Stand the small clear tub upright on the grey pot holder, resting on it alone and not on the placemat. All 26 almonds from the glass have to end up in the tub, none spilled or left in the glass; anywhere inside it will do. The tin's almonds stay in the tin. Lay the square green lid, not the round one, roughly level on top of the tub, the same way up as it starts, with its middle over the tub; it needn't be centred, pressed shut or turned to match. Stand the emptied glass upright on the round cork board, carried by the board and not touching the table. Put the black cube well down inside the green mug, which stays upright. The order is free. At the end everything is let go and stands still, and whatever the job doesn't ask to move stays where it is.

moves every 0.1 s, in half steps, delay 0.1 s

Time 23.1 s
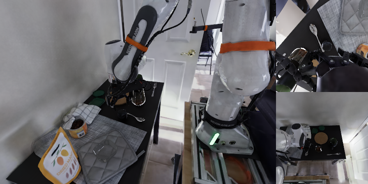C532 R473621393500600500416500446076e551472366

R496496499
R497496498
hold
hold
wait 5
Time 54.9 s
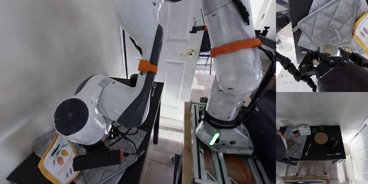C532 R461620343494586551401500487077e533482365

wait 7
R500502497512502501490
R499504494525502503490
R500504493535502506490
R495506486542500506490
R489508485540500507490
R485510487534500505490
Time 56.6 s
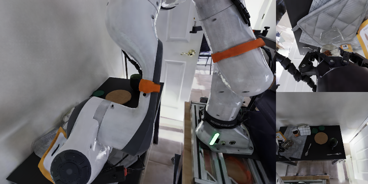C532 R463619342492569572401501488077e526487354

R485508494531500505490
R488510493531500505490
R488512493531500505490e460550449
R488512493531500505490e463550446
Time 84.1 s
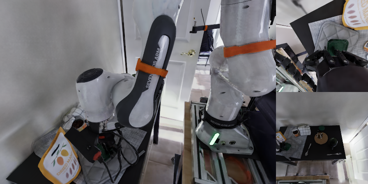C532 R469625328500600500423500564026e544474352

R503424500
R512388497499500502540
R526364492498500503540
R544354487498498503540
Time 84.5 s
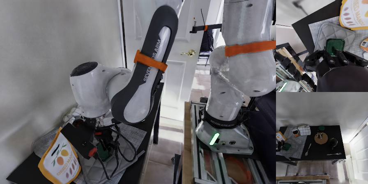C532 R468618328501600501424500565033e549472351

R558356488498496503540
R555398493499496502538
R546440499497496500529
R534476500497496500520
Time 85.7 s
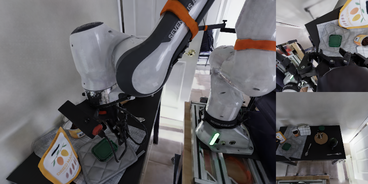C532 R475598326500600500423500564084e571466350

R497502500
hold
hold
hold
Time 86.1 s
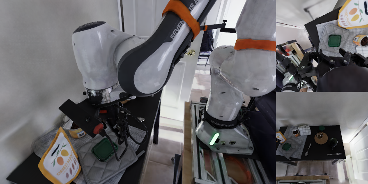C532 R475598326499600500423499564084e572466350

hold
hold
hold
hold
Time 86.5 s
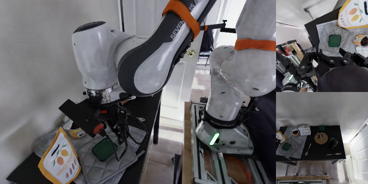C532 R475598326499600500423499564084e572466350

hold
hold
hold
hold
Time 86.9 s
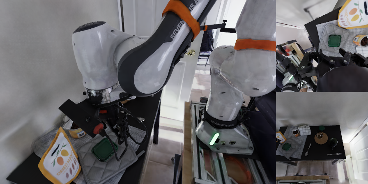C532 R475598326499600500423499564084e572466350

hold
hold
hold
hold
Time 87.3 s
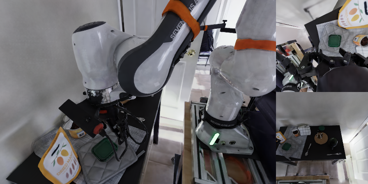C532 R475598326499600500423499564084e572466350

done
